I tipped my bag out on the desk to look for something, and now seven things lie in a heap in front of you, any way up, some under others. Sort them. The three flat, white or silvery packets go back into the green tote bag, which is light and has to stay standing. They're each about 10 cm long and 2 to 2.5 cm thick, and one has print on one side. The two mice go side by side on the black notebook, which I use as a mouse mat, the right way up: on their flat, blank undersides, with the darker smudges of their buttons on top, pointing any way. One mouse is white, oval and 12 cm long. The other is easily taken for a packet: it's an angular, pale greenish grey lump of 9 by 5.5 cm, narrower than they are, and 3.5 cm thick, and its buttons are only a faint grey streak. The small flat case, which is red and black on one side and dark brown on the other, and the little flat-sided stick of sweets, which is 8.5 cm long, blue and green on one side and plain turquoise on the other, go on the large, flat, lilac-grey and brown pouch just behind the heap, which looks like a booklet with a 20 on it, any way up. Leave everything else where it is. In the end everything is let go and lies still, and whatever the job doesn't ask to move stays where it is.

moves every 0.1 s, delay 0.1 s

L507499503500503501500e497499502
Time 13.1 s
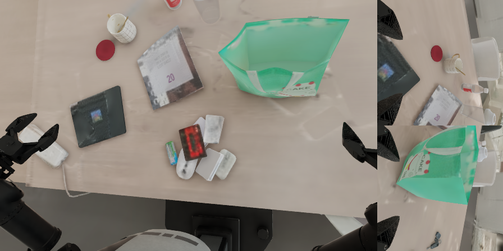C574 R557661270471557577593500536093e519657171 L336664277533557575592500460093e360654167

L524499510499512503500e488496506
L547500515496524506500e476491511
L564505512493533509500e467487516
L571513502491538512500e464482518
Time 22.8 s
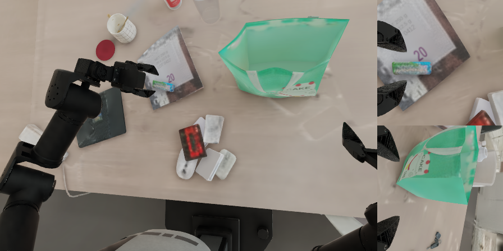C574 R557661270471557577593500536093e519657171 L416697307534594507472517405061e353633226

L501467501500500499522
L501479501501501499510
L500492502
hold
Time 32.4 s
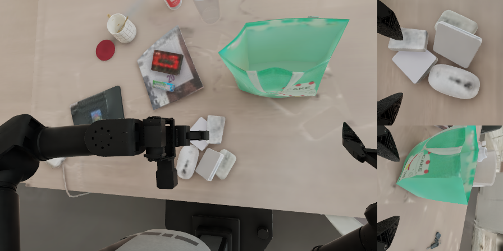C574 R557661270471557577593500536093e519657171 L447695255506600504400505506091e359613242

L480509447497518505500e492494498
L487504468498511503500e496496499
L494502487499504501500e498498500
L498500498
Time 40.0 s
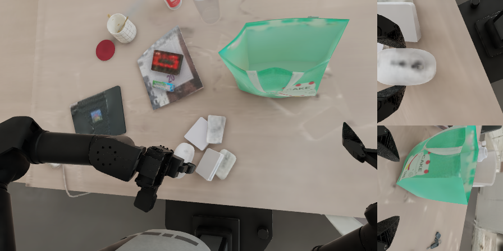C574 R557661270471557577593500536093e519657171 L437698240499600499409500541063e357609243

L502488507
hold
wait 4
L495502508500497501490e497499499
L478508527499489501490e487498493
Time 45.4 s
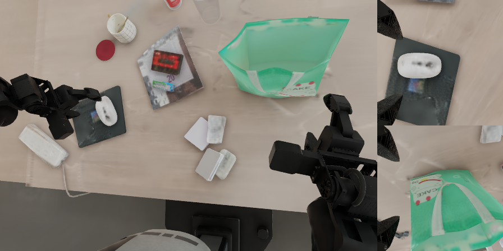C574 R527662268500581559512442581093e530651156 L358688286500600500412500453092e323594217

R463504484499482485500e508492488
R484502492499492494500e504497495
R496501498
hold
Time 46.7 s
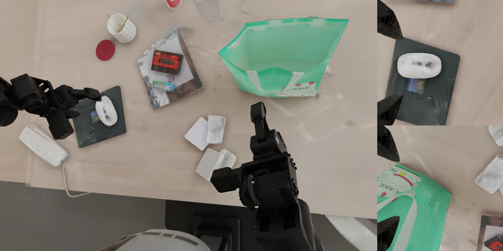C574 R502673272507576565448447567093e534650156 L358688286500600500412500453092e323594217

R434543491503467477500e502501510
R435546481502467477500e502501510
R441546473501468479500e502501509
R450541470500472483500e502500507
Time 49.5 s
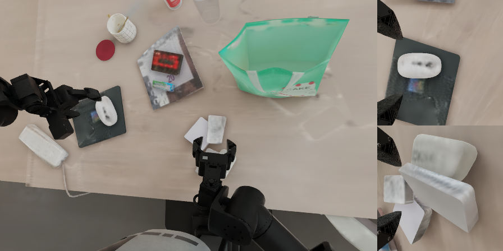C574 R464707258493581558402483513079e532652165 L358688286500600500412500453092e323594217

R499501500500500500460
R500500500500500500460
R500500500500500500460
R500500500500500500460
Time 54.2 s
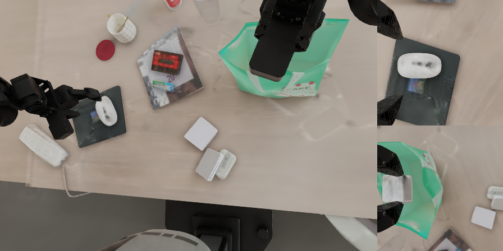C574 R511641304493600500410494542043e548575233 L358688286500600500412500453092e323594217

R501605505491508500490e474538521
R506607499492508499490e472541519
R508598493494506498490e474540514
R510578490496504497490e479534508
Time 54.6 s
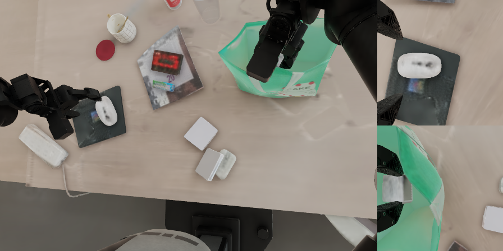C574 R511676306492599493414496551043e541586239 L358688286500600500412500453092e323594217

R507548491497502498490e486522505
R504520495e493510502
R502505499
hold
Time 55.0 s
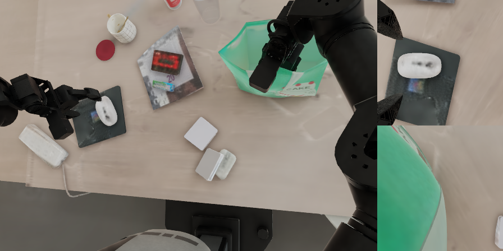C574 R513693303494599490415500553043e536594241 L358688286500600500412500453092e323594217

hold
hold
R499501500500500500523
R499500500500500500523
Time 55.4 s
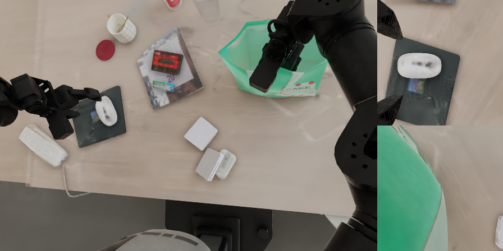C574 R513693303494599490415500553043e535594241 L358688286500600500412500453092e323594217

R499500500500500500521
R500500500500500500509
hold
hold
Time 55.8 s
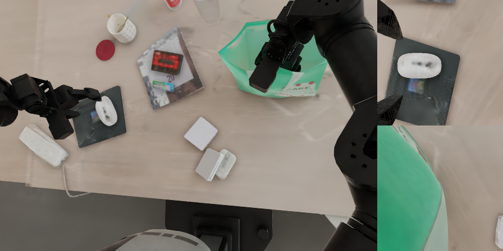C574 R513693303494599490415500553065e536594241 L358688286500600500412500453092e323594217

hold
hold
R499479500
R499459500
R499445504
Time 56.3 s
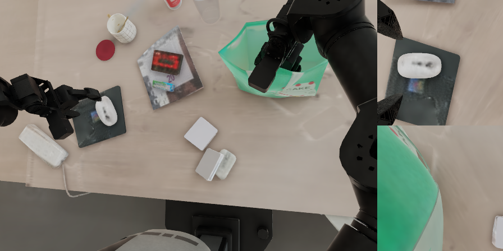C574 R513689302494599489415501553065e537592241 L358688286500600500412500453092e323594217

R500445503
R500446502
R500446502
R500446502
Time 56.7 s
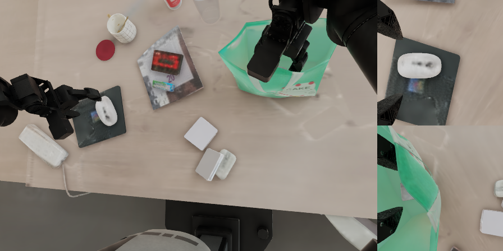C574 R513668303494599489415501553065e542581238 L358688286500600500412500453092e323594217

R500446502
R500446502501500501527
R500446502501500501528
R496451486508496504522
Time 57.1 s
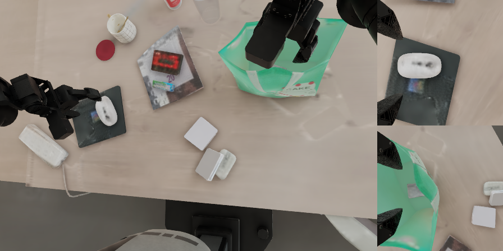C574 R512644303493599489415500553083e548572232 L358688286500600500412500453092e323594217

R491455469514493508509
R490456458517494509500
R487456457518495509500e548490436
R491472473511497505500e526495461
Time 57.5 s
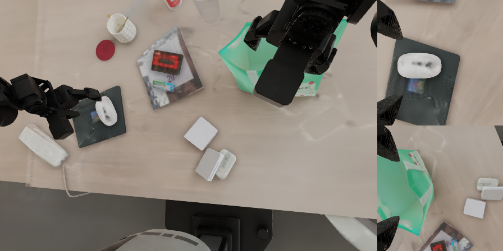C574 R509629291484598507413482546093e560566219 L358688286500600500412500453092e323594217

R498490490504499501500
hold
hold
hold
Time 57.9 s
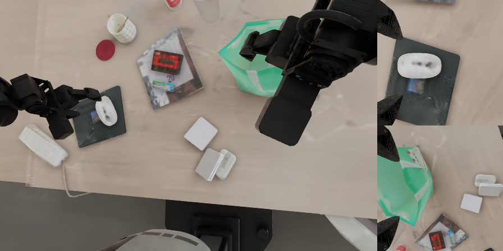C574 R507625286481597513413477543093e565565211 L358688286500600500412500453092e323594217

hold
R492509501498500501500e496500506
R470535500492502503500e487503521
R444571495485504505500e474510540
R426604484479506506500e462521553
R421624469478507505500e452533556
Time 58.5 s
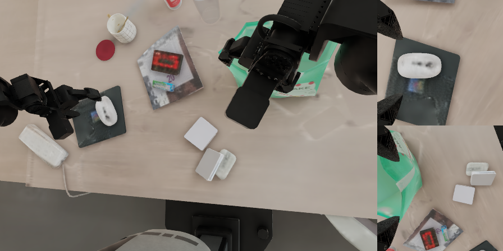C574 R491643287475597503417477550093e558568221 L358688286500600500412500453092e323594217

R425630454479508502500e447544551
R436621444482507499500e448548540
R451597445487504498500e455544527
R472561460492502499500e472530514
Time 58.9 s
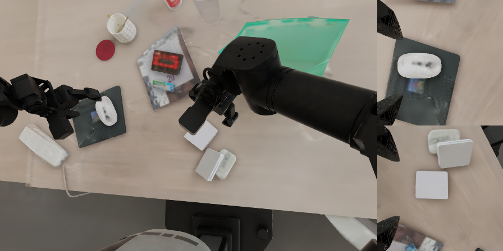C574 R459694270470593481424489564093e540583240 L358688286500600500412500453092e323594217

R490526482497501499500e489513505
R499506498
hold
R498500499
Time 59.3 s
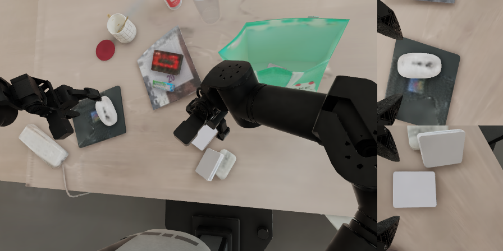C574 R457701266471593479425491566093e534589243 L358688286500600500412500453092e323594217

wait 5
R499506500499500501500
R499512500498500501500
R500515501498500501500
R499515501498500501500
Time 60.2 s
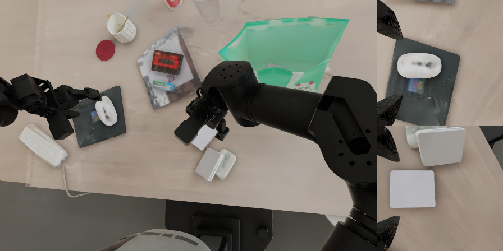C574 R456704265469592476425491565093e533591243 L358688286500600500412500453092e323594217

R500512501
R500512501499500501500
R499514501499500502500
R499516501498500501500
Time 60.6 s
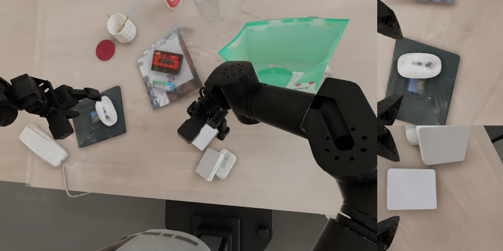C574 R455709265468591475425491565093e531596243 L358688286500600500412500453092e323594217

R499516501498500501500
R499512502
R501506501499500500460
R501501501500500500460
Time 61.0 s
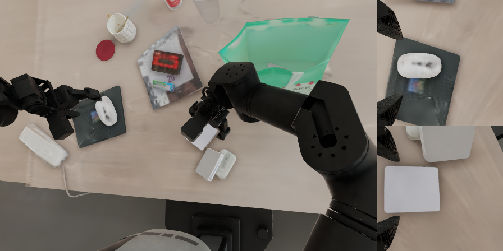C574 R455713265467590473424492565091e529600243 L358688286500600500412500453092e323594217

R501500501500500500460
R501500501500500500460
R501500501500500500460
R501501501500501500460
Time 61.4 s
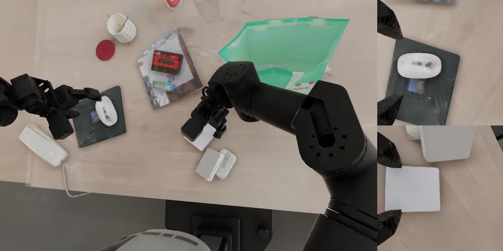C574 R455713265467590473424492565069e529600243 L358688286500600500412500453092e323594217

R501501501500501500460
R501485501
R501470500
R499455502
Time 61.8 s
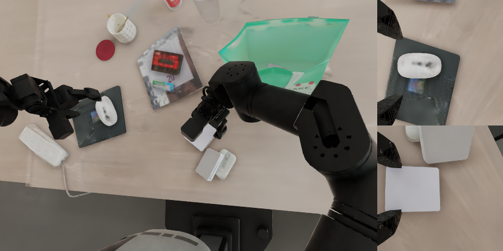C574 R456711265467590473425492566069e530598243 L358688286500600500412500453092e323594217

R498450502
R504445508503494504490
R510442512505489507490
R521445522508490506490
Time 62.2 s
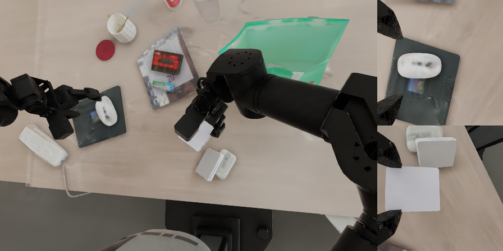C574 R458688266465589472420487559069e538586241 L358688286500600500412500453092e323594217

R526449526509491505490
R528451528511492503490
R528451529512494502490
R527450528513494501490
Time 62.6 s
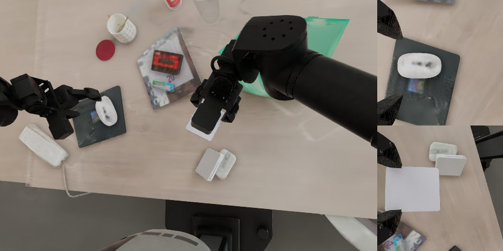C574 R469669276464591480414476546069e546577235 L358688286500600500412500453092e323594217

R528450527514495500490
R528450527514496499490
R527450527514496499490
R527450527515497498490
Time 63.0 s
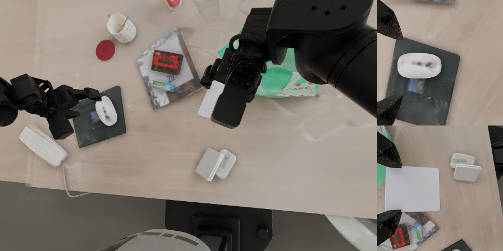C574 R481650285467594495411471535069e553569228 L358688286500600500412500453092e323594217

R529449528515499498490
R528449526515500497490
R528450527516500497490
R516468516510500498490
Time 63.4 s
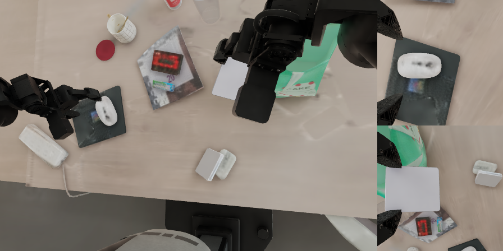C574 R493631295472595514409469527069e557564222 L358688286500600500412500453092e323594217

R505487506503501500490
hold
hold
hold
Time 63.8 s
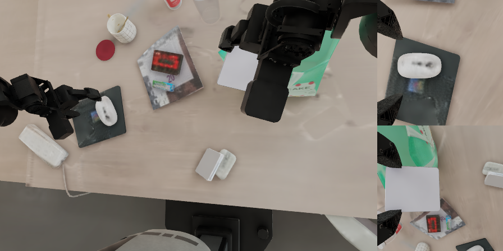C574 R494628297472595517409468527069e556561222 L358688286500600500412500453092e323594217

hold
R512505510502499494490e493495505
R542514533505499481490e479485515
R569513549507499470490e467478522
R564503541506500473490e470481517
R532497520503501487490e486490507
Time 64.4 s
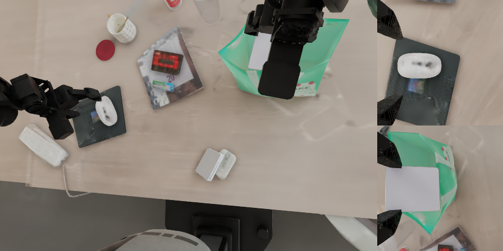C574 R513632309499598522403494524069e550557226 L358688286500600500412500453092e323594217

R508497505
hold
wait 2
R499510503500499500490e500505503
R498536508500497500490e498517510
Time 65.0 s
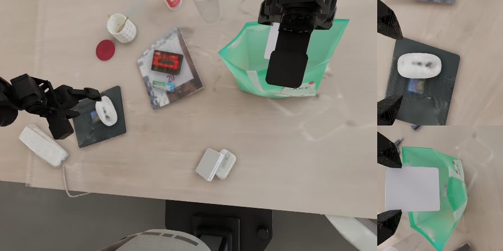C574 R518632312506597523403500524069e547556228 L358688286500600500412500453092e323594217

R496570511500494499490e497533517
R494593509499492499490e495546520
R490598502498491501490e495550518
R490586496498492502490e496546512
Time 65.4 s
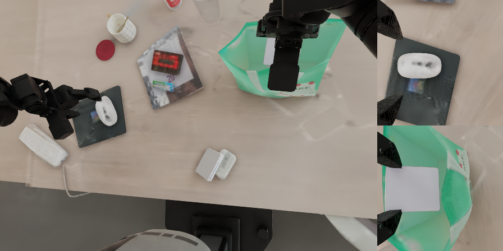C574 R517659317505597525401501515069e546567234 L358688286500600500412500453092e323594217

R493558493499494501490e497531506
R495525496e499514502
R496505499
R498500501
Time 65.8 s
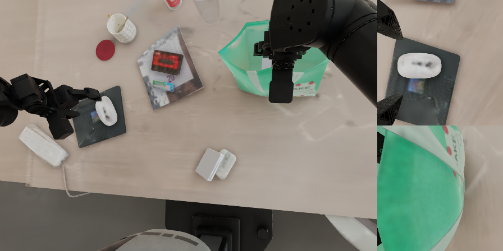C574 R514678316502597525400500509069e545579236 L358688286500600500412500453092e323594217

hold
hold
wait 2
R499500500500500500523
R500500500500500500523
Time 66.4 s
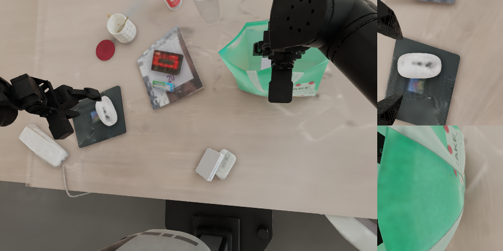C574 R514678316502597525400500508070e545579236 L358688286500600500412500453092e323594217

R500500500500500500521
R500500500500500500511
hold
hold
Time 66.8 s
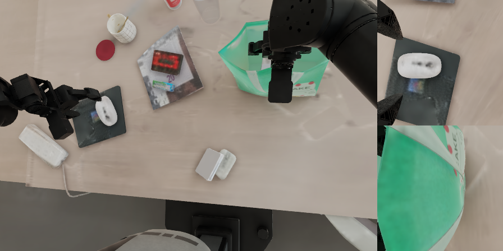C574 R514678316502597525400500508092e545579236 L358688286500600500412500453092e323594217

hold
hold
R500481499
R500463499499501500500
R499450503
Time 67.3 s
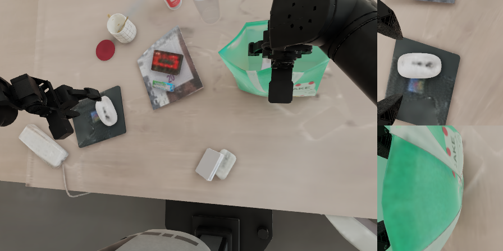C574 R514672314502597523400500509092e545576236 L358688286500600500412500453092e323594217

R500450504
R501450503
R501450503
R501450504
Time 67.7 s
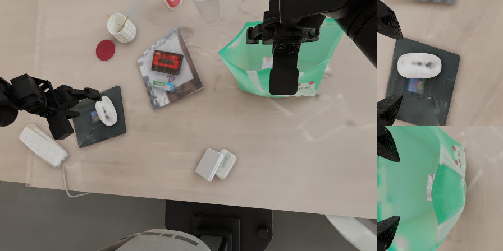C574 R514653315502597523400500509092e545568234 L358688286500600500412500453092e323594217

R500451503
R494453485497507499500
R490456468493514498500
R487459458490513497500
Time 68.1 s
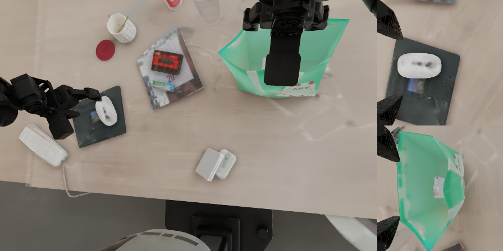C574 R511635309505598517402502520092e545560231 L358688286500600500412500453092e323594217

R488460457490512495500
R493475475495506496500
R497492492
R502501499
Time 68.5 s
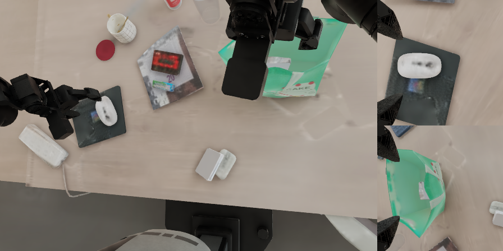C574 R508624298511599508405508529092e545553228 L358688286500600500412500453092e323594217

hold
hold
R496507498498501500500e498502503
R484525493493503501500e491509511
R467550484487506502500e482519522
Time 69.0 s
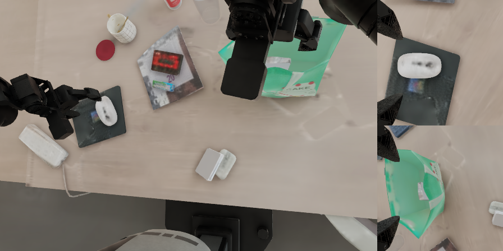C574 R505628298510599504405508531092e543556231 L358688286500600500412500453092e323594217

R454574472480509502500e474531530
R445590456475511502500e466542534
R441598441473512500500e462551532
R441598426471512497500e459559527
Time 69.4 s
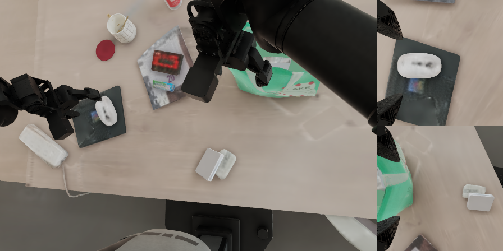C574 R484660283505596473411516542092e532569241 L358688286500600500412500453092e323594217

R442590414471511495500e458563520
R448578410473510494500e460561512
R456560415476508494500e465554505
R469542430482506495500e473542500
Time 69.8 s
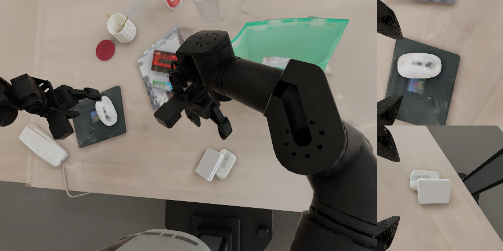C574 R462691250504579439419539545092e518590248 L358688286500600500412500453092e323594217

R482524456489504497500e485525498
R493509481495501499500e494511499
R498502497
hold
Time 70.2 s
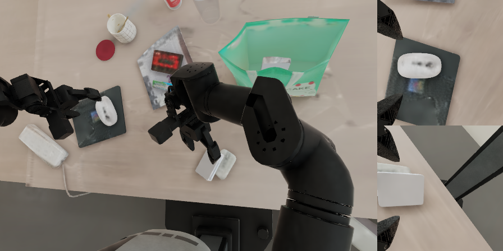C574 R457697239504572431422545543092e512599248 L358688286500600500412500453092e323594217

hold
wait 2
R503503504498502501500
R506505507495503502500
R509508509493505503500
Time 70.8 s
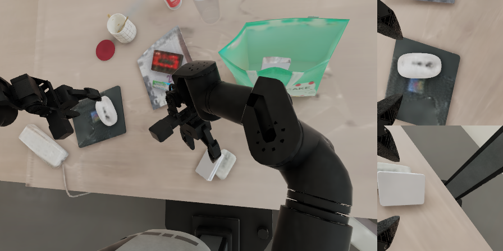C574 R457698240502571429421545542092e512600248 L358688286500600500412500453092e323594217

R507507508494504502500
R507510504497503501500
R504512499
R505514497
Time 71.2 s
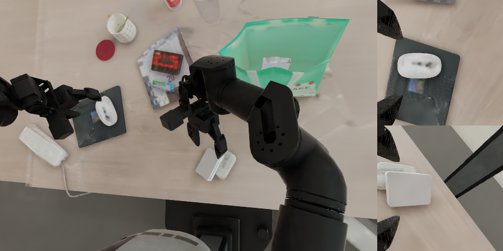C574 R460701242498566425422545543092e513607246 L358688286500600500412500453092e323594217

R507514497
R507514497
R507514497
R507514497
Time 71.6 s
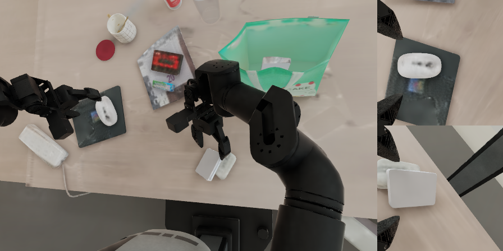C574 R463707241497566425422545543092e513610245 L358688286500600500412500453092e323594217

R504509498500500500460
R501503499500500500460
R500500500501500500460e504503498
R500500500501500500460e504503498
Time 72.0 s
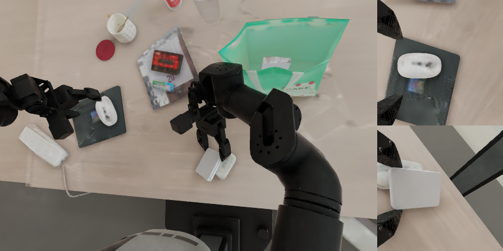C574 R464709240498567425421545542070e513612244 L358688286500600500412500453092e323594217

R500500499500501500460
R500501500499501499460
R500500501500500500460
R500485500
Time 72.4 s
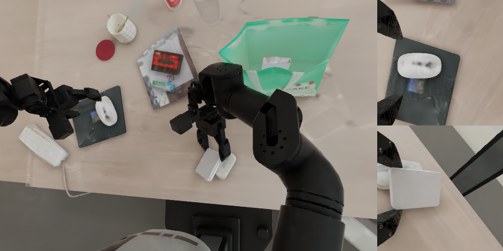C574 R464709240498566425422545543070e515611244 L358688286500600500412500453092e323594217

R500470500
R499456503
R499450502
R505445509504497505490
